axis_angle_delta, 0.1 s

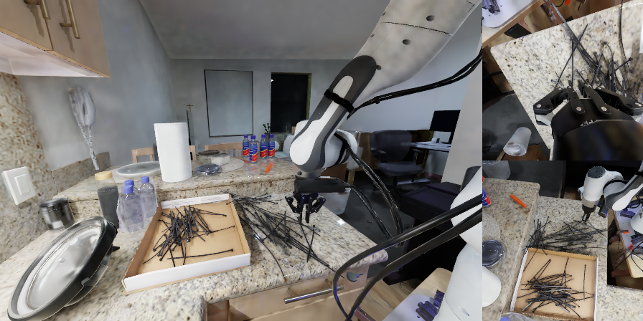R 382 -7 60, -1 1 -100, 47 88 0, 20. Camera 7 420 416, 87 -43 -25, -45 -89 -3

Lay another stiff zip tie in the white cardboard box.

position: 0.2 -0.2 -0.6; gripper: 2.1
